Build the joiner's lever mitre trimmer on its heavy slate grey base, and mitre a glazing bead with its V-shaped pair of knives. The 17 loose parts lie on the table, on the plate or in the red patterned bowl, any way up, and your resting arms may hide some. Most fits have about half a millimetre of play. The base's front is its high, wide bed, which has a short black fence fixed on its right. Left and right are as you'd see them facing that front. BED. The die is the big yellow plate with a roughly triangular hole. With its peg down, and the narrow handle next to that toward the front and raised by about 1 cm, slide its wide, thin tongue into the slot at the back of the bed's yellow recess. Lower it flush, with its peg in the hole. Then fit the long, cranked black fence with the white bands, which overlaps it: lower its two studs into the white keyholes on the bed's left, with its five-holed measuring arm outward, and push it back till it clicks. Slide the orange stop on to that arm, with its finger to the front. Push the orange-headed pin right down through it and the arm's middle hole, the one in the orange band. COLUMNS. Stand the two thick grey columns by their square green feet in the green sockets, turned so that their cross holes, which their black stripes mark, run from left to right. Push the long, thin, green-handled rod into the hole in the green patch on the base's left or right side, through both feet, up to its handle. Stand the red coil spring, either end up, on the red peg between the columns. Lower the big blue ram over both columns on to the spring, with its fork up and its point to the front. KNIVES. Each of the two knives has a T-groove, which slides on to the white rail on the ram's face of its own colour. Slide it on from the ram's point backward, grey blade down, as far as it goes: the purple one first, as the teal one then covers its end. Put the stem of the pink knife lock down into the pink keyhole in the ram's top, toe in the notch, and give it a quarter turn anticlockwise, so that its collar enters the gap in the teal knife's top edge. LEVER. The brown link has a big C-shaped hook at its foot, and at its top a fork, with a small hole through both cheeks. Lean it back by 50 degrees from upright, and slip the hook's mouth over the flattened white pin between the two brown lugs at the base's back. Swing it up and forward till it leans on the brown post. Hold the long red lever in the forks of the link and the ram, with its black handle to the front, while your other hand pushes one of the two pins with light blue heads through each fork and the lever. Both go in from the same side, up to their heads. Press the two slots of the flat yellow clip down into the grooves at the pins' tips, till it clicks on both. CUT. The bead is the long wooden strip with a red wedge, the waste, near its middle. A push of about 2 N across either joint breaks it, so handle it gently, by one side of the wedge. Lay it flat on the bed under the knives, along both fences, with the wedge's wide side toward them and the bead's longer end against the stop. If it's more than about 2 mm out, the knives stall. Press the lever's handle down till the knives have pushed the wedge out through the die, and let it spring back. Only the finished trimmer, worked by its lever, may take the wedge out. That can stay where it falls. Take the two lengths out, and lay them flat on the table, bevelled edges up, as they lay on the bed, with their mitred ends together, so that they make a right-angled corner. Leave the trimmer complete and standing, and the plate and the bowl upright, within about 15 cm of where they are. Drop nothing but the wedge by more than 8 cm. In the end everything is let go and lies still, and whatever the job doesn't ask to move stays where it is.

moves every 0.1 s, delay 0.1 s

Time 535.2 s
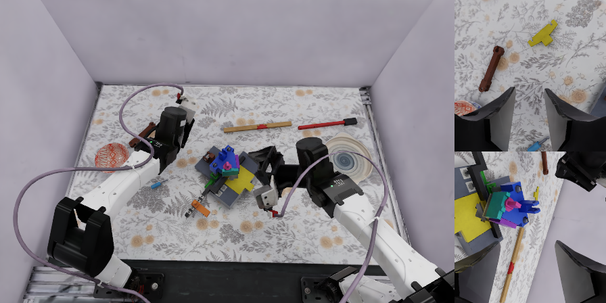C563 R516672328415547524469418548065 L454689370497561579591535477035

L479515507483520500500
L477514507484520499500
L470516508484518497500
L471519505484518496500
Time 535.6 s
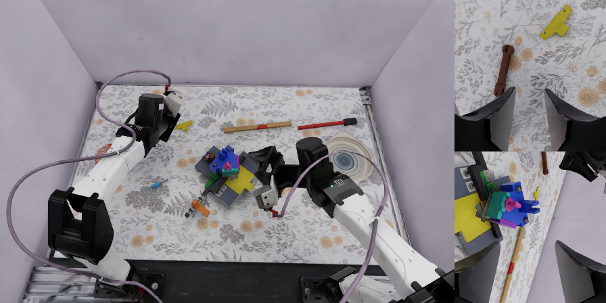C563 R516672328415547524469418548065 L443691374504571571586533461035

L472520504484519494500
L484517500487515495500
L485520498488514493500
L484523497488513492500
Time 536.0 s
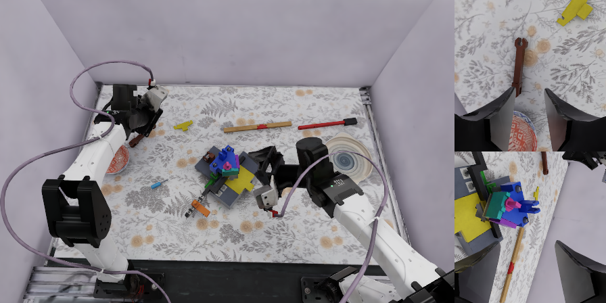C563 R516672328415547524469418548065 L431694378513578561582526450035

L479525500488512491500
L472531500487509490500
L475533497487508491500
L489527495489507491500
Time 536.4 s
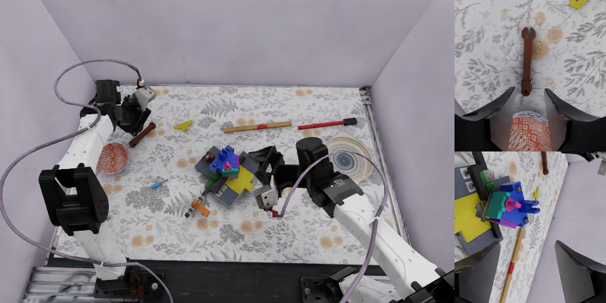C563 R516672328415547524469418548065 L420700381520582553580518443035

L497525494490506492500
L501521494492505492500
L500519496493504493500
L499519495493503493500
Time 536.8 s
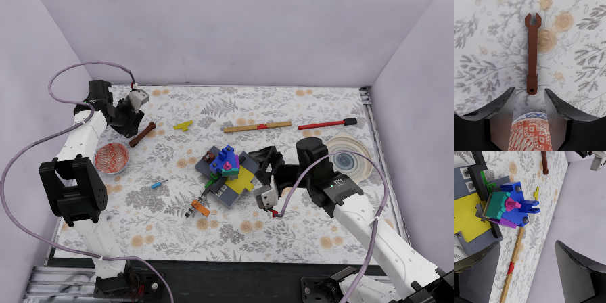C563 R516672328415547524469418548065 L415706381524585546579511439035

L500518495493502494500
L502516495494502494500
L504514495495502494500
L504513495495501494500
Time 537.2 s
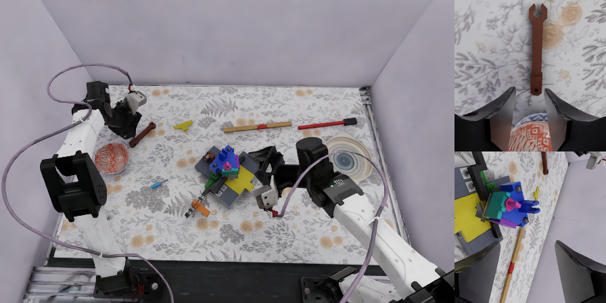C563 R516672328415547524469418548065 L413710381525587543579507439035

L504513495495501494500
L503513496495501494500
L505512495495501494500
L506510495496501494500
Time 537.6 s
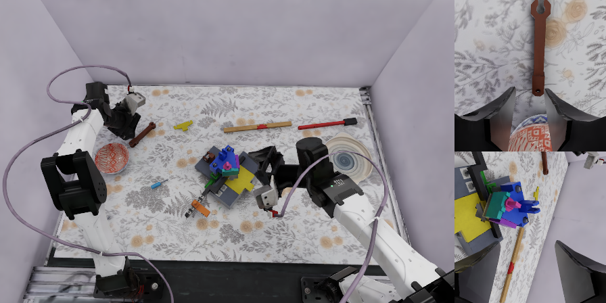C563 R516672328415547524469418548065 L411712381525588541579506439035

L508508495497502495500
L509506495497502495500
L509506495497502495500
L509506495497502495500
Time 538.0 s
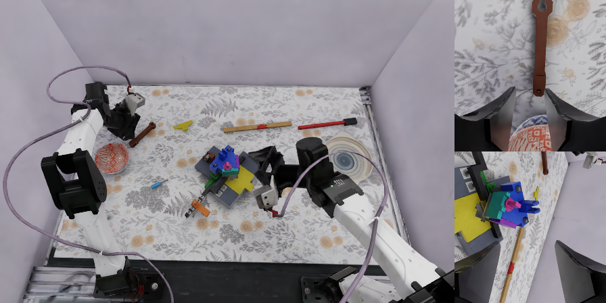C563 R516672328415547524469418548065 L411713381526588540579505439035

L508505496497501495500
L506504497498501497500
L503502499
hold
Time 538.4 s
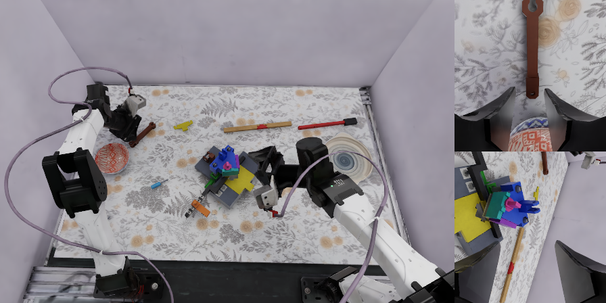C563 R516672328415547524469418548065 L413714379530588538579500438035

hold
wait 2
L503503503
L506508505
L508511507
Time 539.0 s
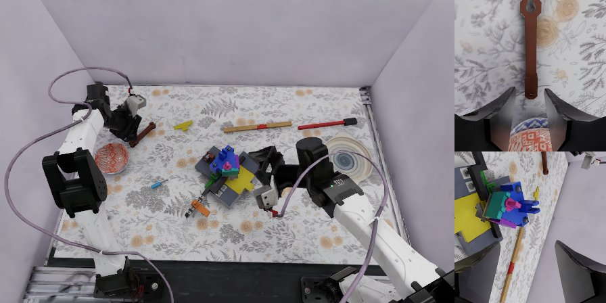C563 R516672328415547524469418548065 L413715379530588537578499438035

L508514509501500500500
L509514510
L509513511
L508510509
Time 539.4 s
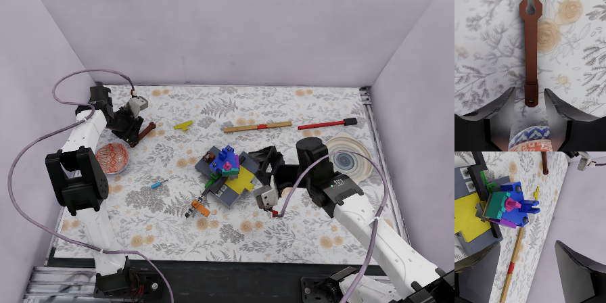C563 R516672328415547524469418548065 L414718381530588537578499437035

L507510508
L507509508
L506508507
L507509507
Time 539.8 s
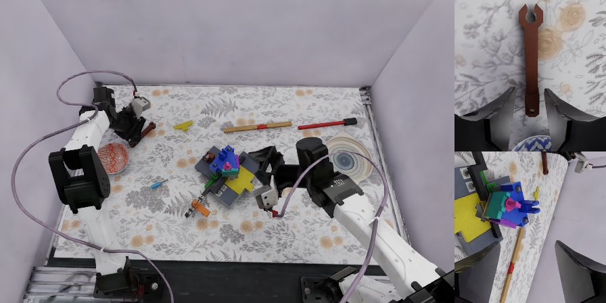C563 R516672328415547524469418548065 L415721382531588537578499437035

L507508507
L506506506
L506505506
L505503505
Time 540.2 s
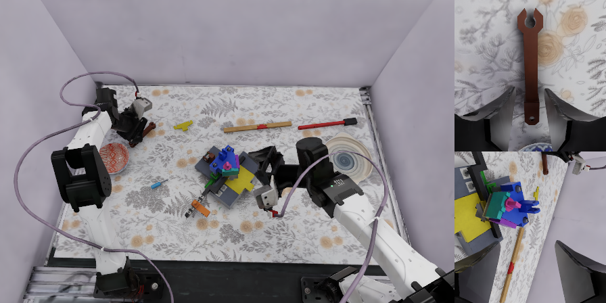C563 R516672328415547524469418548065 L415723383531588537578499437035

L504502505
L504502504
L504501504
L503501504
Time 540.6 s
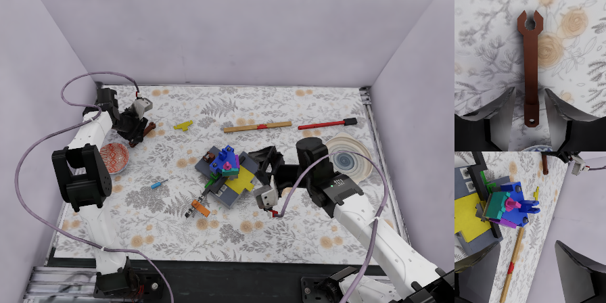C563 R516672328415547524469418548065 L416723383531588537578499437035

L502502502
hold
L498502499
L497502498
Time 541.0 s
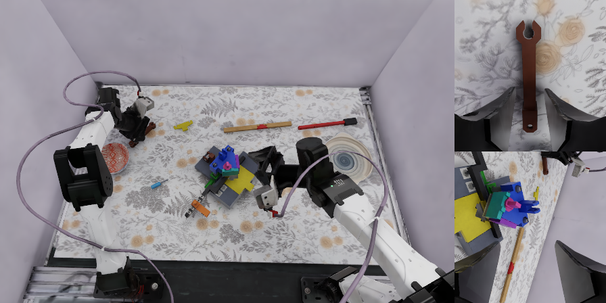C563 R516672328415547524469418548065 L417723384531587538578500438035

L498502498
L498501498
L499501498
L499501498
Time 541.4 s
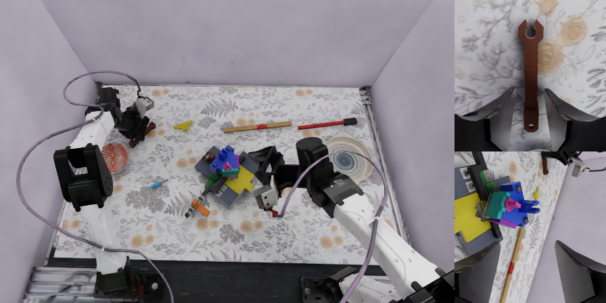C563 R516672328415547524469418548065 L417723384530587539578500438035

L499501498
L500501498
L500501498
L500501498
L500501498
L500501498
L500501498
L500501498
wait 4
L500500500500501500464
L500500500500500500464
L500500500500500500476
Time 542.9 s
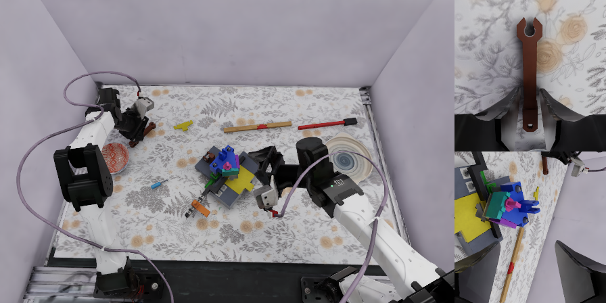C563 R516672328415547524469418548065 L417724384530588538578500438019

L500500500501500500487
L500500500501500500487
L500500500500500500487
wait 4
R500501500500500500469 L500495500
R500501500500500500469 L500491500
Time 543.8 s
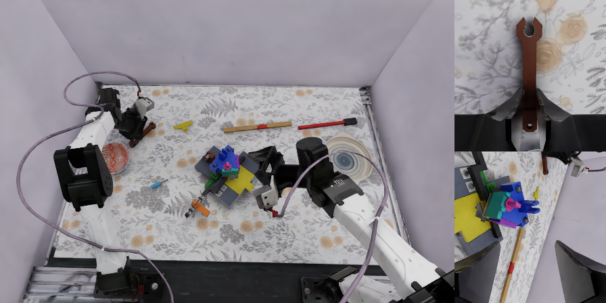C563 R516672328415547524469418548061 L417724384530588538578500438014

R500501500500500500477 L501483500
L501476499
L503469500
L505463504502501499490
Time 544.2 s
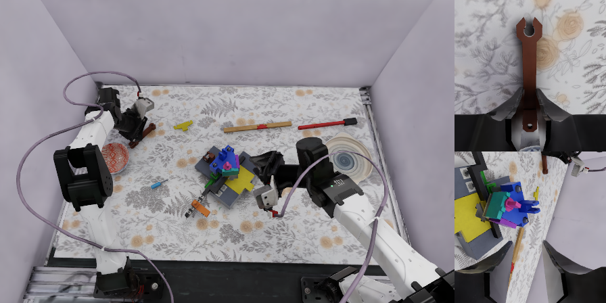C563 R516672328415547524469418548034 L417723382531588535578498438014

L512459506503502498490
L520457506504503497490
L529458504503504496490
L535457502502504495490
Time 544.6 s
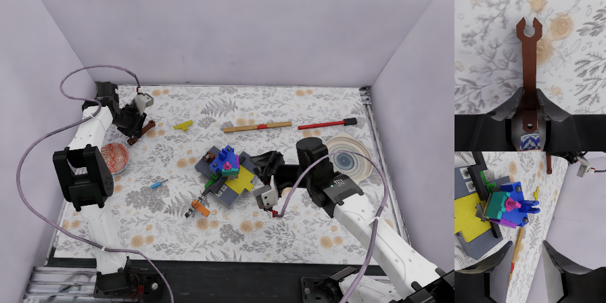C563 R516672328415547524469418548034 L419717382531589534578497437014

L540451501503504493490
L543448500503504491490
L545448495502504490490
L546445493502505490490
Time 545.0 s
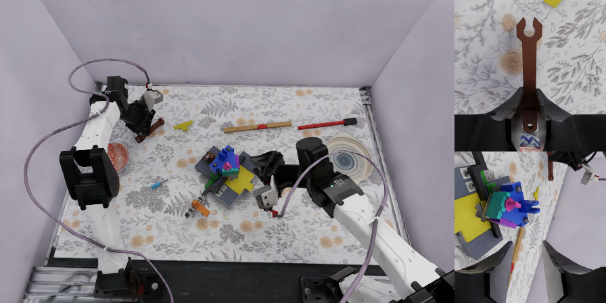C563 R516672328415547524469418548034 L429712382536589529574492433014

L542446493503504491490
L543446490503504490490
L544446488502504490490
L545445487502504489490
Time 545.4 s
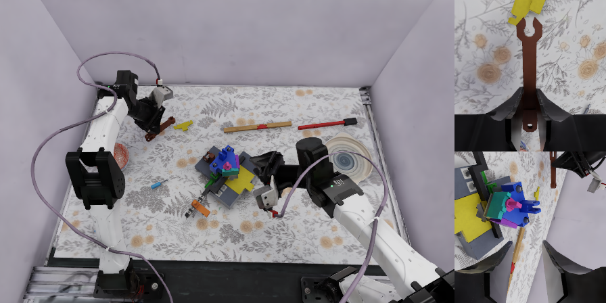C563 R516673328415547523469418548034 L440705379542587525570486430014

L547445485502505489490
L549447481501505489490
L548448478501505489490
L547448477501505489490
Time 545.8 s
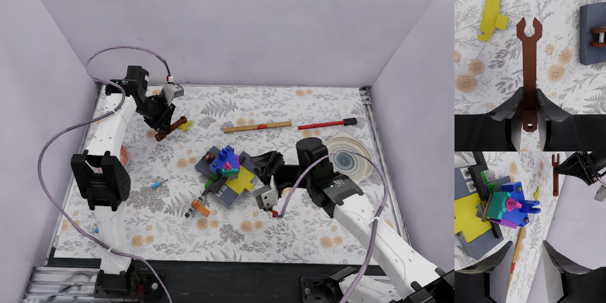C563 R516673328415547524469418548034 L452698374548586519566479427014

L547449476501505488490
L546449476500505488490
L546452474500505488490
L546453472499505488490
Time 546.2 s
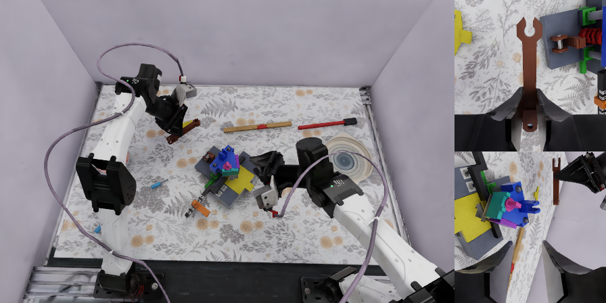C563 R516673328415547524469418548034 L463691368554583513560473425014

L545456469498505488490
L544458466497506488490
L544460465497506488490
L540462466497505489490
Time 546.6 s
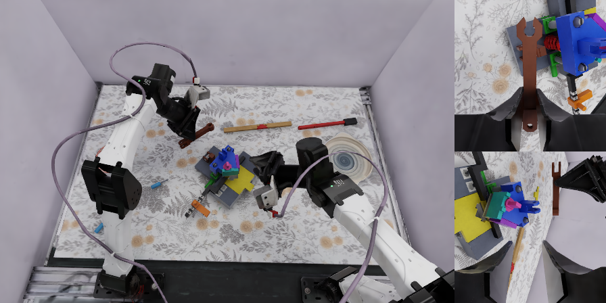C563 R516673328415547524469418548034 L475686360559580505554465423014

L540465464497505489490
L539468461496506488490
L530472469497504490490
L529473471497504489490
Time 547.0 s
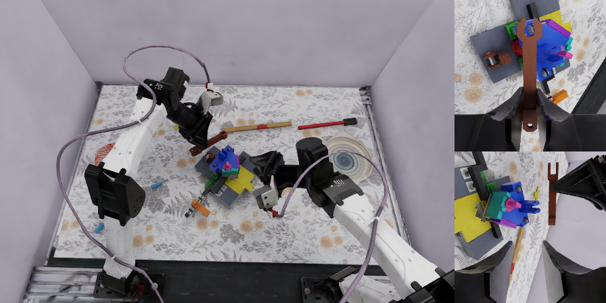C563 R516673328415547524469418548034 L485682350563577497547458423014

L530474472497504489490
L532476466496505489490
L534476465497506489490
L528476471498505490490
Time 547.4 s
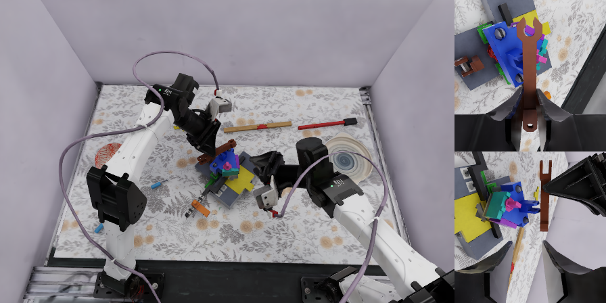C563 R516673328415547524469418548034 L491681342566575490543452424014

L524478475499504490490
L519478480499503490490
L517479480500503491490
L516478483500502491490
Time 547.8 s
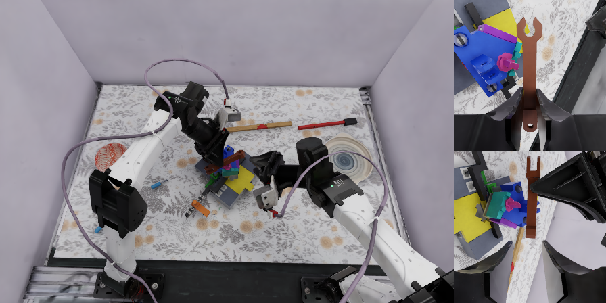C563 R516673328415547524469418548034 L496682335567572483538447425014

L516478483501503491490
L515478485501502491490
L512478487501502492490
L512479488501502492490
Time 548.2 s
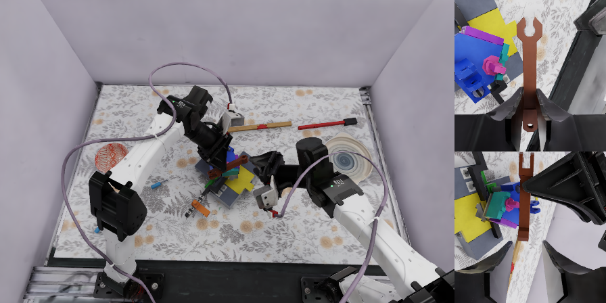C563 R516673328415547524469418548034 L499682331568571480536444425014

L512479487501502492490
L512480486501502492490
L511479488501502492490
L510477492502501492490
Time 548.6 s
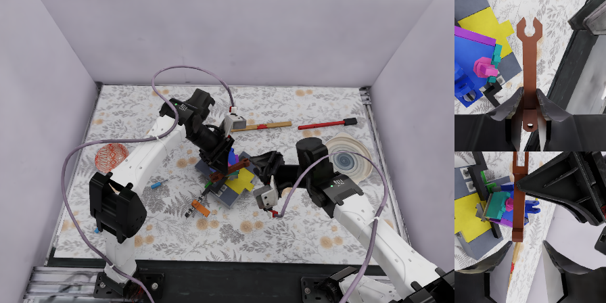C563 R516673328415547524469418548034 L500682328568570478535443426014

L508477494503501492490
L507478495503500493490
L507478495503501493490
L507478495502501493490
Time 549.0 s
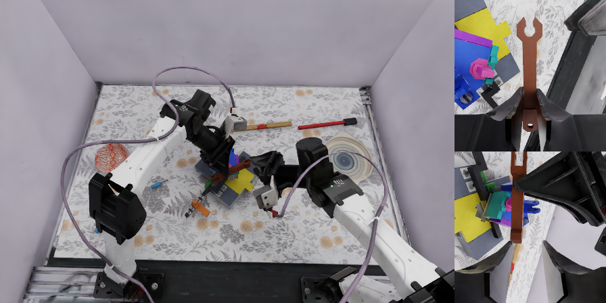C563 R516673328415547524469418548034 L500682328568570478534443426014

L506480495502501494490
L505485497502501495490
L503492500501500497490
L502497502
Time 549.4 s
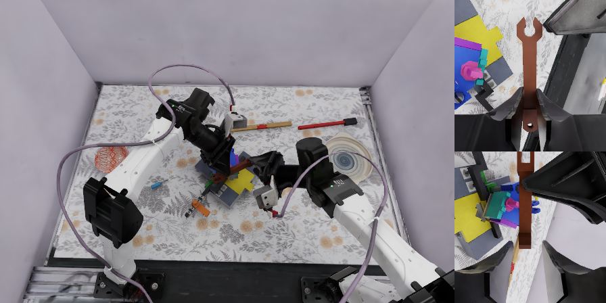C563 R516673328415547524469418548034 L502677326572566478531442425014

L501501502
L500502502
L500502502
L500502502
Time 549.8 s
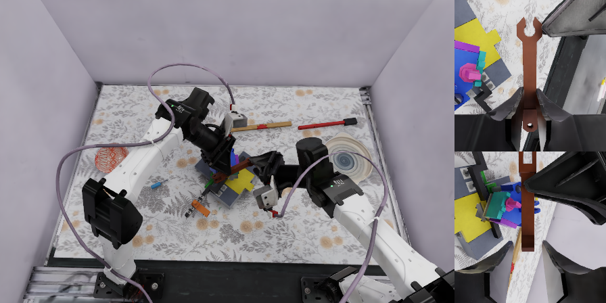C563 R516673328415547524469418548034 L502676326573565479530442425014

L500502502
L500502502
L499503501
L499503501
